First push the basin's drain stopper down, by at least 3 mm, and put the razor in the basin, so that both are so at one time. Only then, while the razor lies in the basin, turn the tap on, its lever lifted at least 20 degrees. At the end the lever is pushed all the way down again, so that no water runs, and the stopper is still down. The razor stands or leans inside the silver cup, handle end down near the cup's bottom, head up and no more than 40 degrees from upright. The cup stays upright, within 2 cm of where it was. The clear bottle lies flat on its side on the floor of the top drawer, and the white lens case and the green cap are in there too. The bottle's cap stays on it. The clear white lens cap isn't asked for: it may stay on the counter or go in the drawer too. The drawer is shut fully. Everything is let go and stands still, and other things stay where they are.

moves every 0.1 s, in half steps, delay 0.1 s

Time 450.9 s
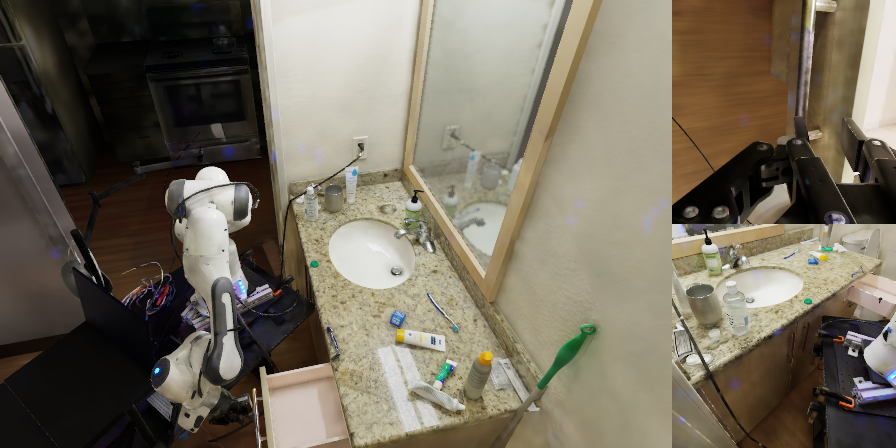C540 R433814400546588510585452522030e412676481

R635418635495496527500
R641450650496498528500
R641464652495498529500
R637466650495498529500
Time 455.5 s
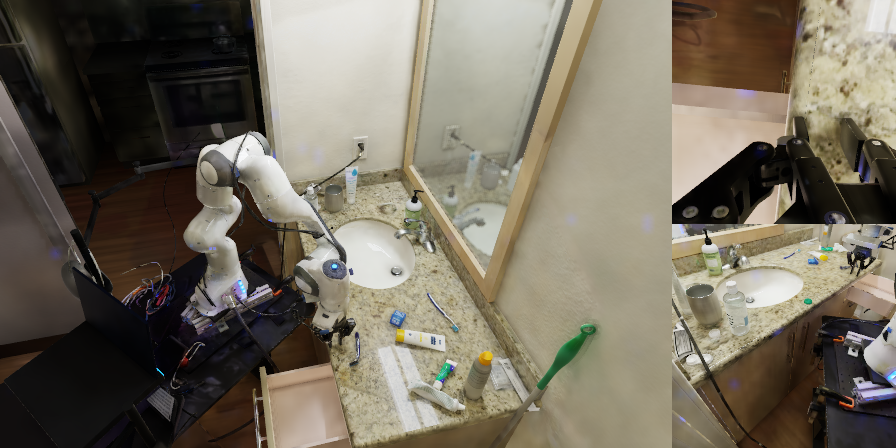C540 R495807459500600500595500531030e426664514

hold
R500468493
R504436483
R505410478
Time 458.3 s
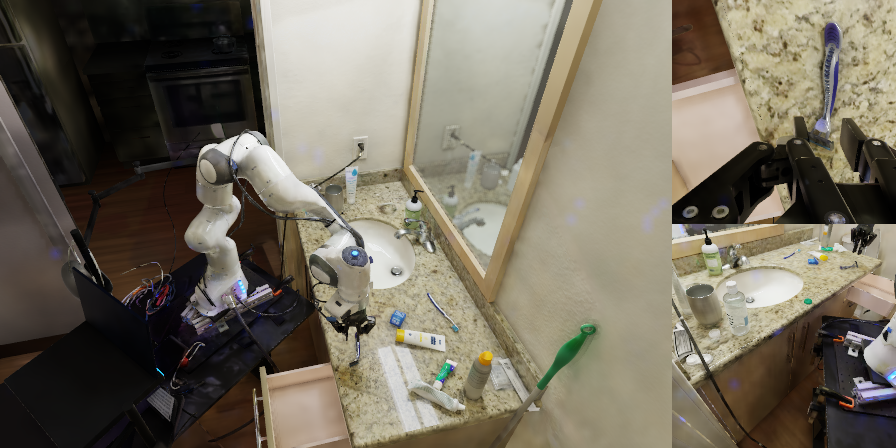C540 R510787449500600499600500493030e426664515

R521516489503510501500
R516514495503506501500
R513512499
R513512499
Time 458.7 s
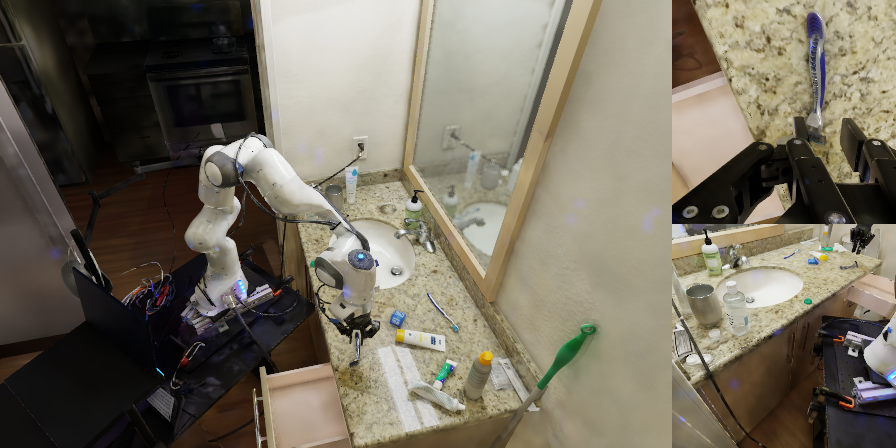C540 R512787447500600498599500487030e429666514

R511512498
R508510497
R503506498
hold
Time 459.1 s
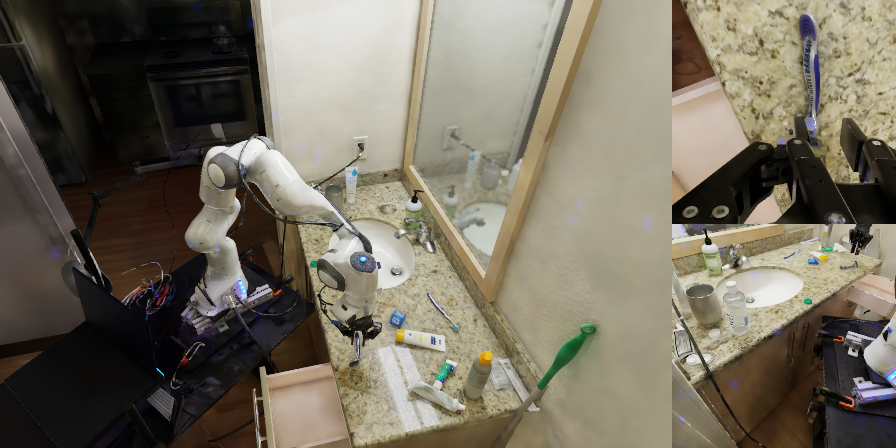C540 R513789447500600499599500486030e431667513

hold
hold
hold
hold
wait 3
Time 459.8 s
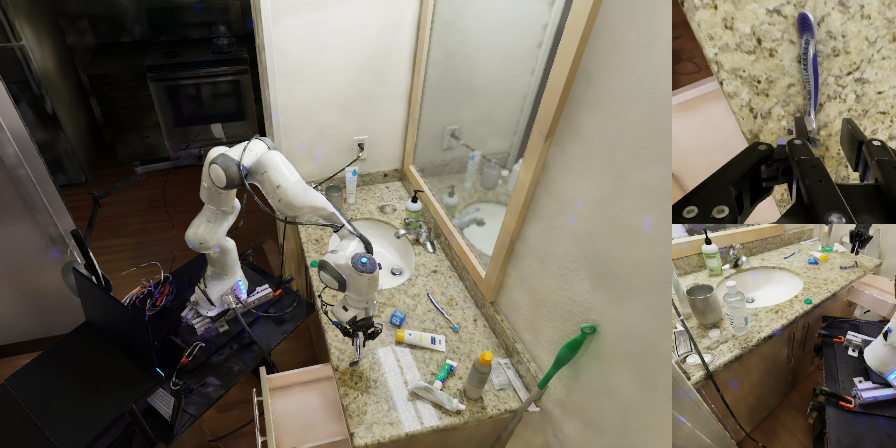C540 R514789447499600499599501486030e431667513

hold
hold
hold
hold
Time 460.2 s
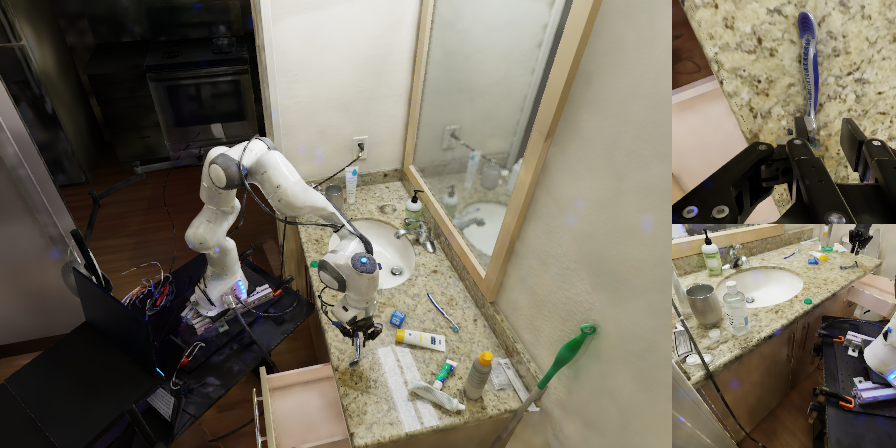C540 R514789447499600500599500486030e431667513

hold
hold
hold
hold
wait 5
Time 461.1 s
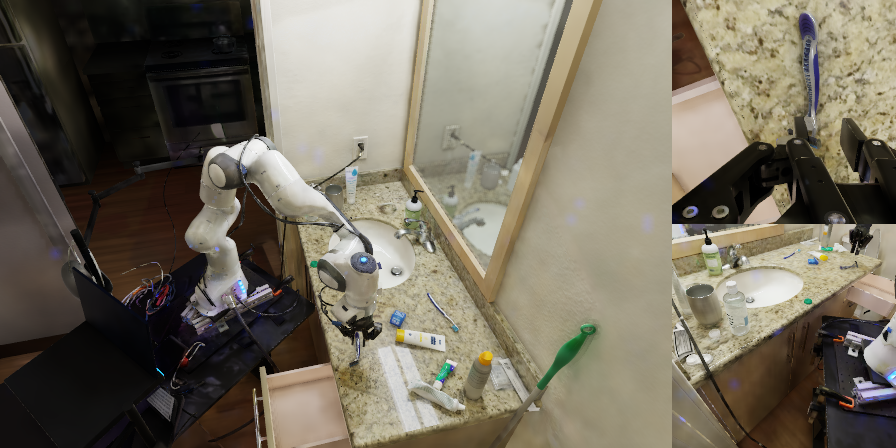C540 R513789447499600500599501486030e431667513

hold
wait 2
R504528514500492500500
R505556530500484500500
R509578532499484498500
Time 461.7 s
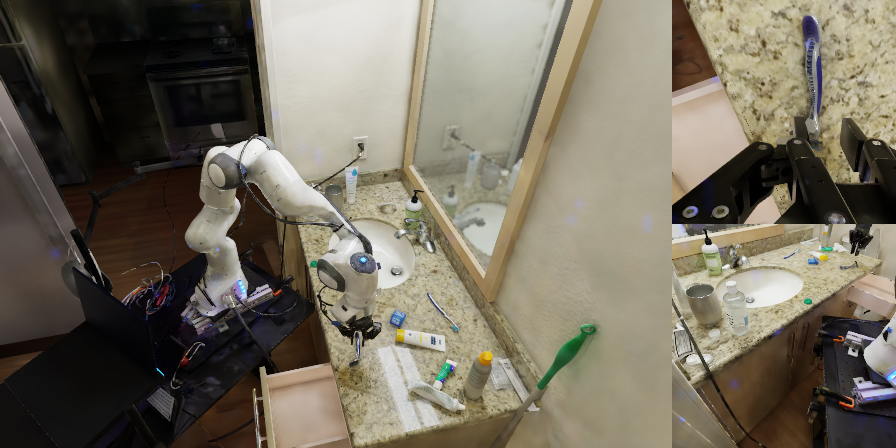C540 R513789448499600500599501487030e431667513

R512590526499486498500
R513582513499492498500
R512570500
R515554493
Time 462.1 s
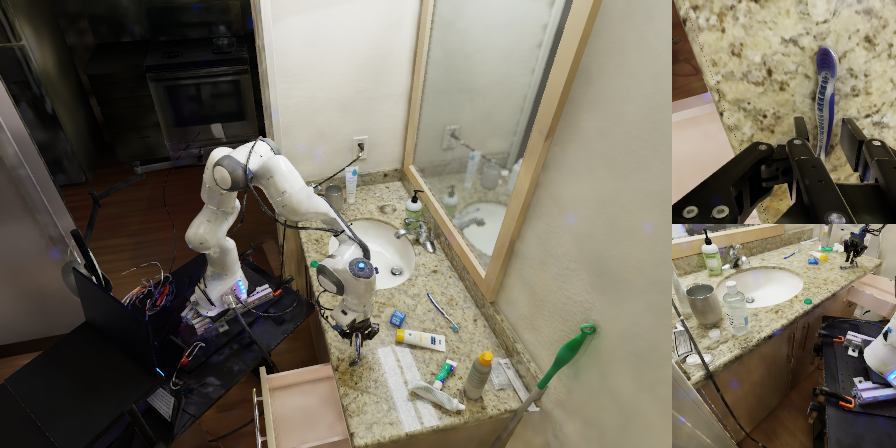C540 R512799453499600501600501494030e434669514

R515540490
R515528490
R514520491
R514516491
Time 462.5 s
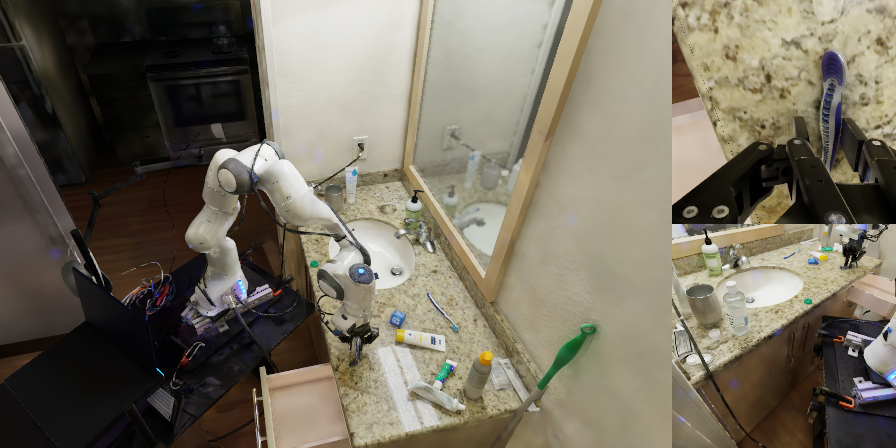C540 R512804453499600501600501495030e437671513

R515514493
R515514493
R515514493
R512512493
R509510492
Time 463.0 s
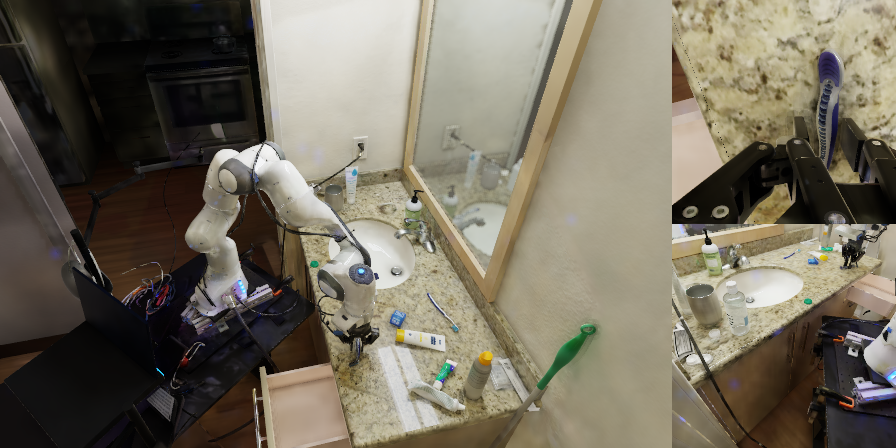C540 R513805453500600501600500495030e437671513

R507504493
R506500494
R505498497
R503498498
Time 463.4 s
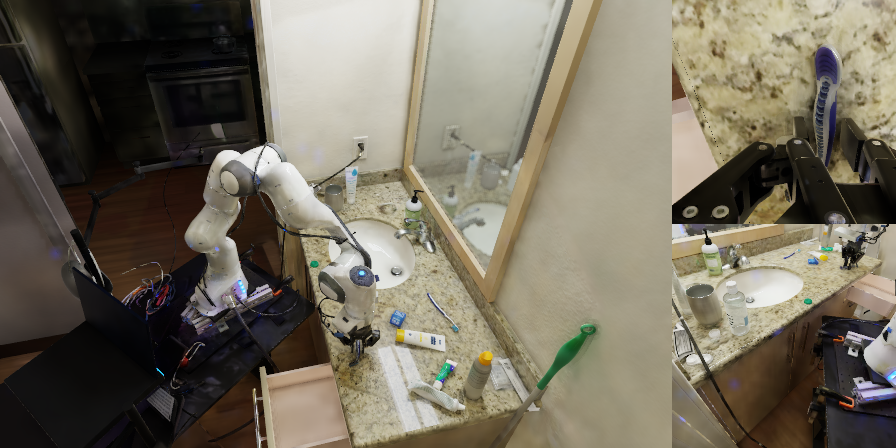C540 R514807452500600500600500495030e438672512

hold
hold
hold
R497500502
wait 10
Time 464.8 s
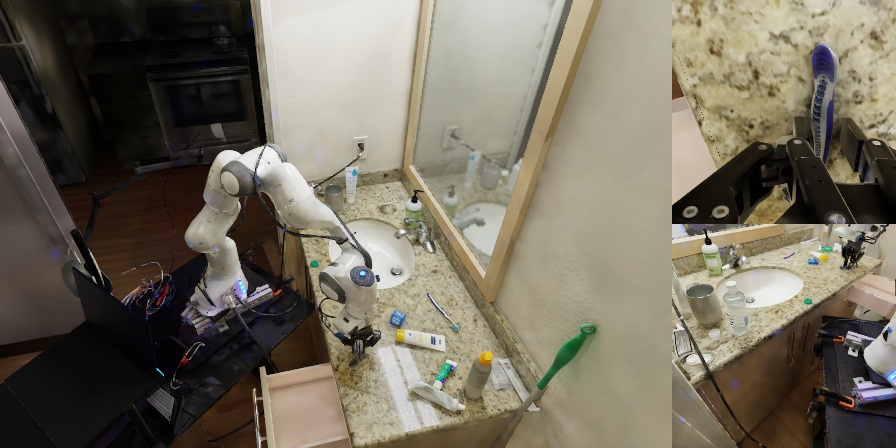C540 R514807452500600500600500495030e438672512

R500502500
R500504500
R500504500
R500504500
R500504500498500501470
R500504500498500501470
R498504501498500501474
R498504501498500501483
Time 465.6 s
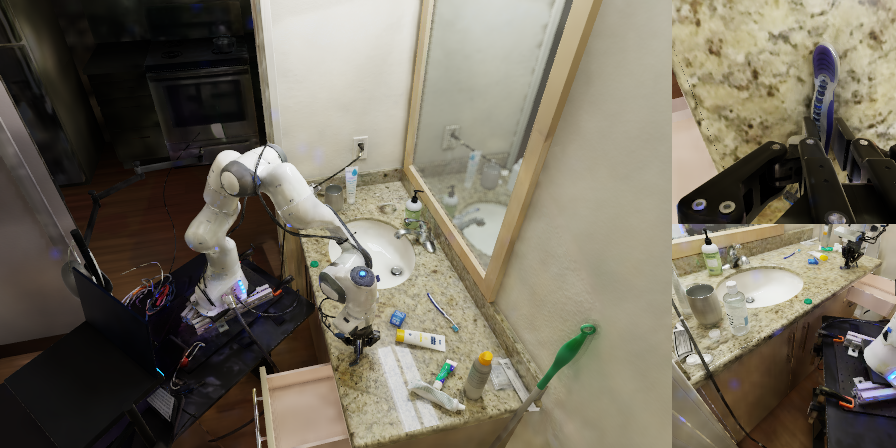C540 R514806452500600500600500495015e438672512

R498506501498500501487
R498506501498500501487
R498504501498500501487
R498504501
R498504501
R498504501
R498504501
R498504501
R498504501
R498504501
R498504501
R497504499
R497504499
R497504499
R497504499
R498470501500498500490
R499438503
R501410528500478500490
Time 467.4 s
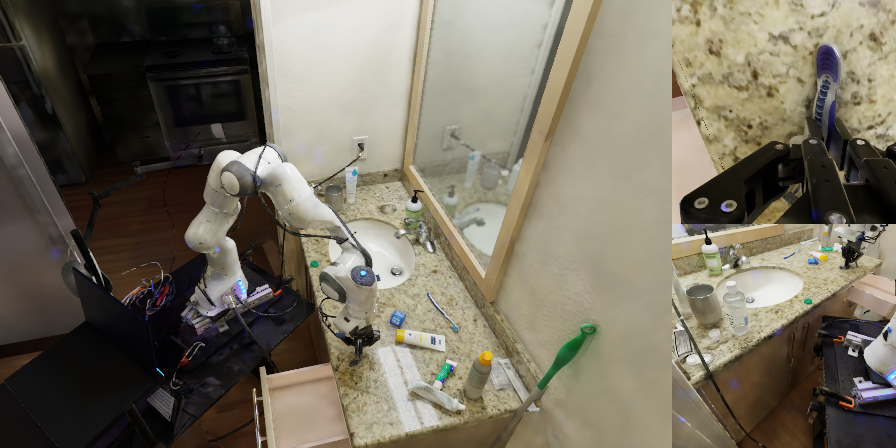C540 R514806453500600500600500496014e438672512

R505386553500458500490
R511390590501430497490
R511406618502408496490
R505426636503396498490
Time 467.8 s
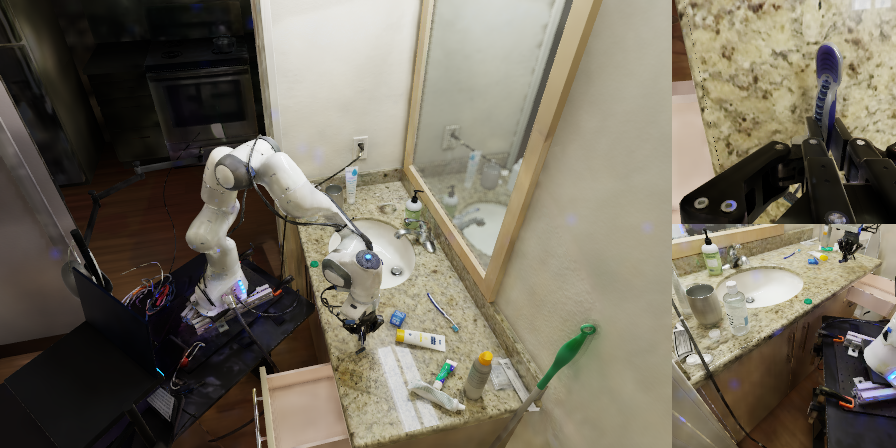C540 R517796460499600499598501519014e433668516

R501438641503390498490
R499444638502386499490
R500444635502386499490
R501450629502386499490
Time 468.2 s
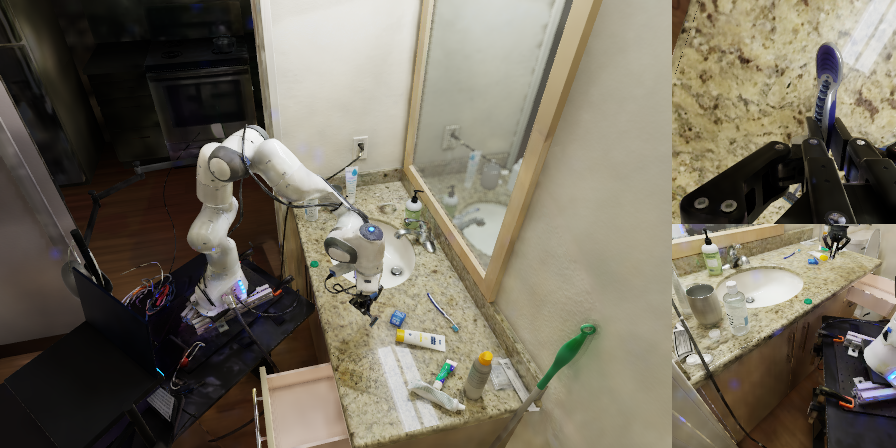C540 R521791482499600500573501568014e427664521

R503456628502386499490
R503468625501386497490
R504478623501386497490
R506490622501386497490
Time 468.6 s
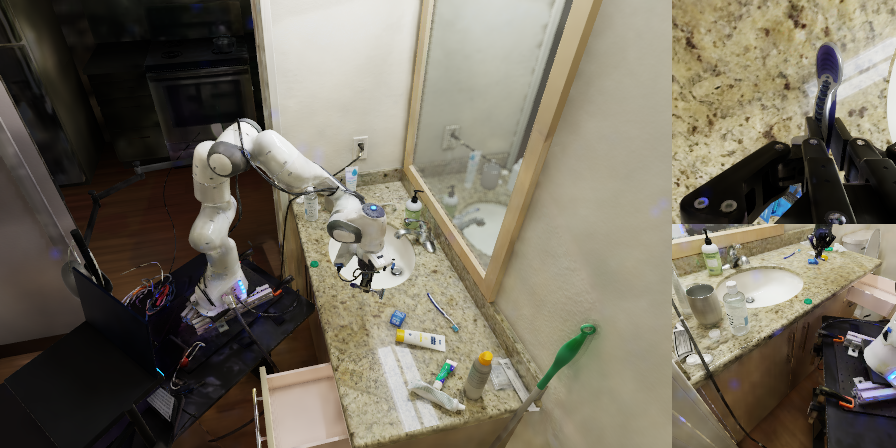C540 R523789504499600500523500597014e424662526

R509500620501384497490
R515510618500384496490
R521520617500384493490
R526528616500386493490
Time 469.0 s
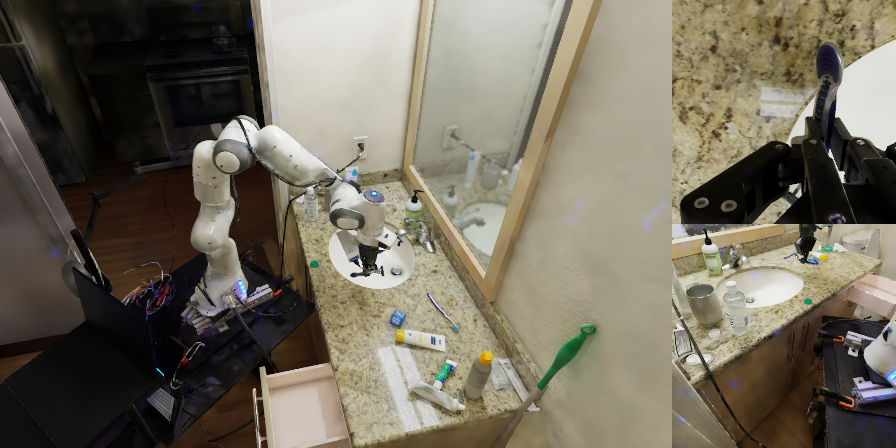C540 R523791524497600500464499593014e425662530

R527534615501386494490
R531540610501386494490
R538544606501386494490
R546556592501386494490
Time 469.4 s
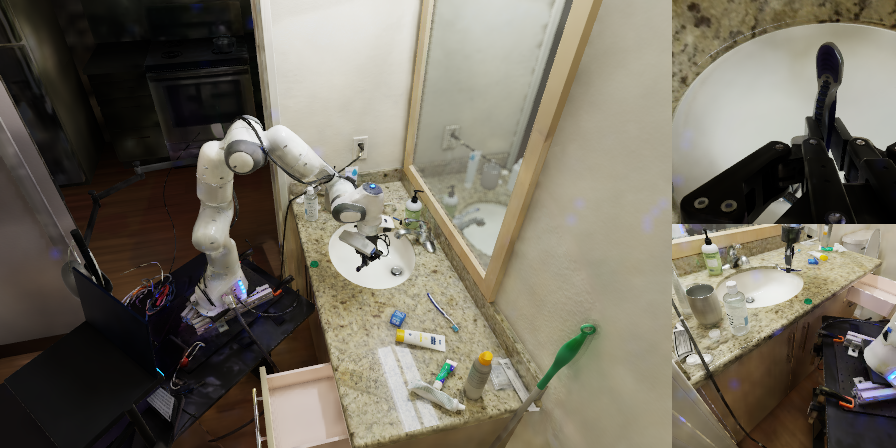C540 R524799544497600500418498558014e430664533

R552568583501386494490
R558586565502386496490
R560602554502386496490
R562606542504400495490
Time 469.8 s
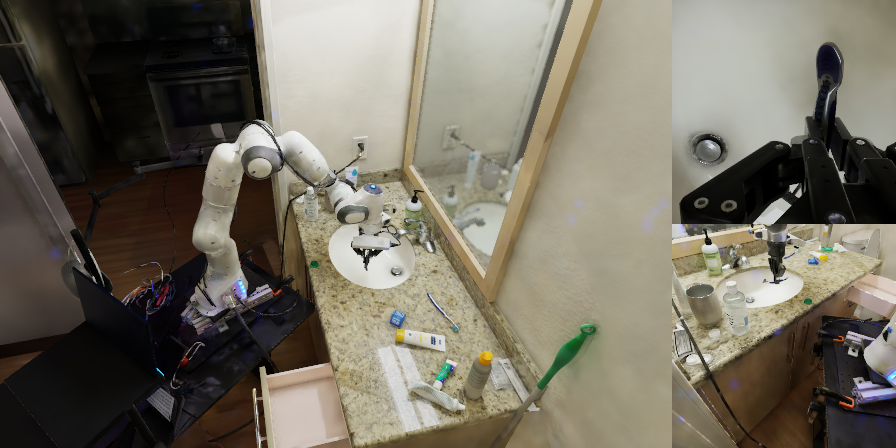C540 R526811557497600499400497502014e440670536

R563606533504412495490
R563596524504436495490
R563586517504456495490
R560568509504474495490
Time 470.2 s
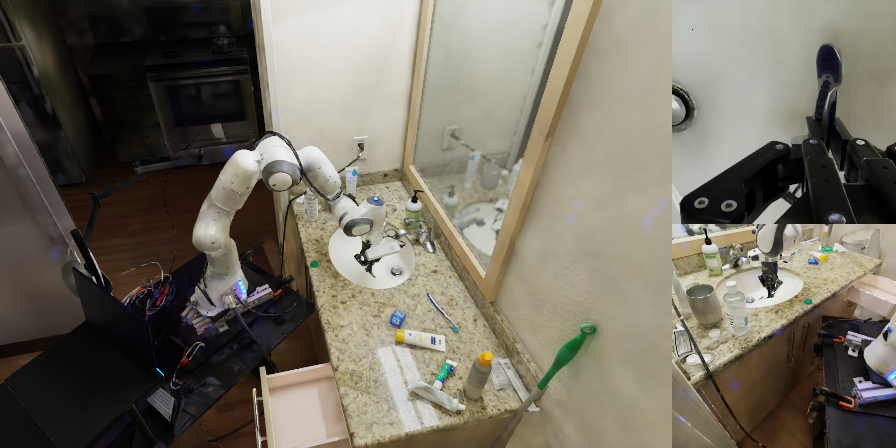C540 R529829563497600498408497461014e452681537

R556554507504486495490
R552536503503492493490
R549522500503496493490
R546510497502496492490
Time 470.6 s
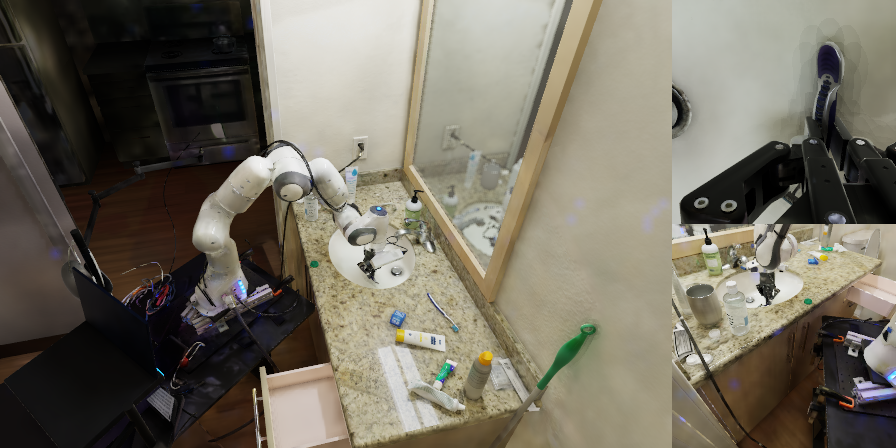C540 R532839564496600499411496454014e459689537

R542502495502498492490
R500500500500500500490
hold
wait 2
R499498498500500500515
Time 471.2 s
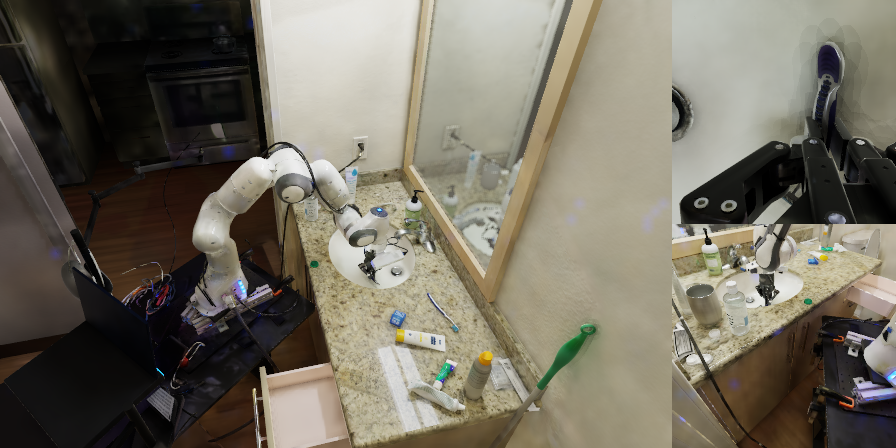C540 R532841565496600499411497454014e460691537

R499496498500500500515
R492462498500500500515
R481430493500500500506
R471376492500514500500
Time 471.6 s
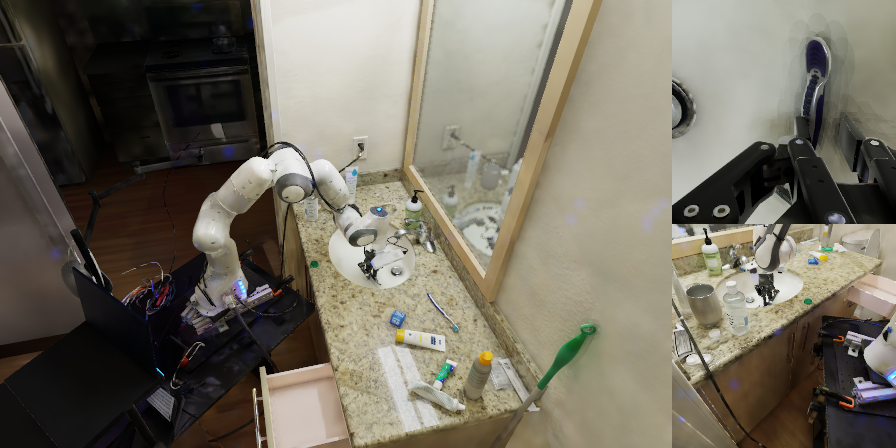C540 R532841565497600499412497453029e459690537

R468326494502528496500
R467294504503560489500
R464282513502584485500
R471290521505602482522
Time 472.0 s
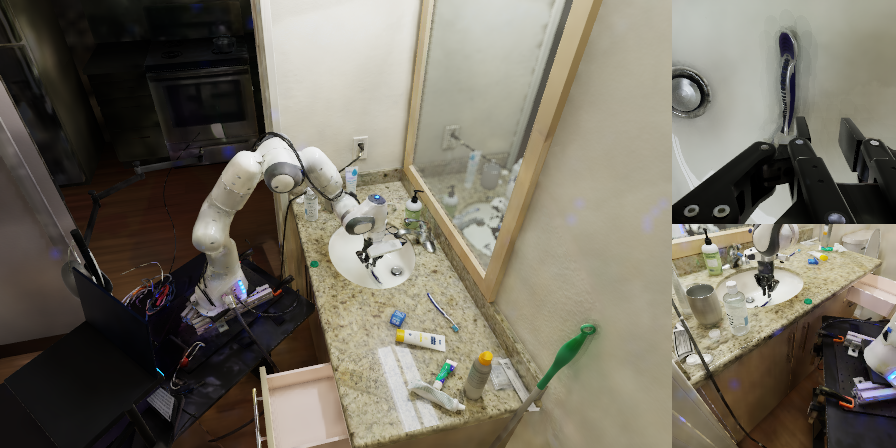C540 R531823567499600501405499469029e450680537

R481302526508610483522
R512316526513614483518
R538326523515616483509
R565334521520616483500
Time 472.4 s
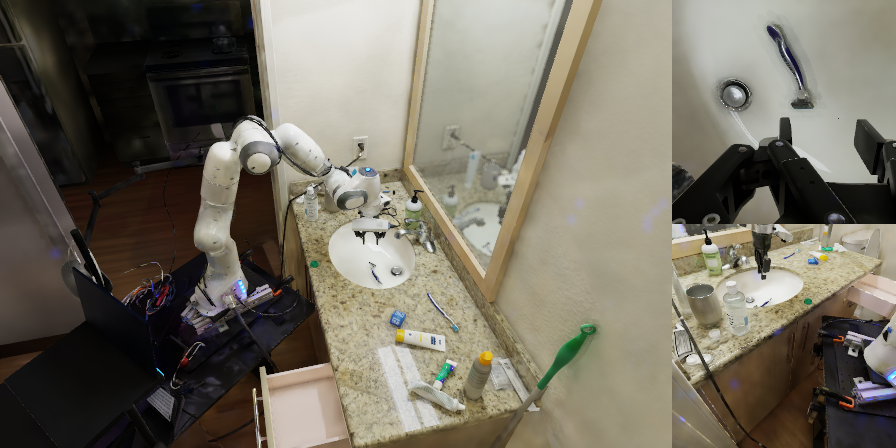C540 R531797573509600503403508522050e434667539

R583340523523616483500
R602356528524616485500
R612370531526616486500
R623418531528608487500
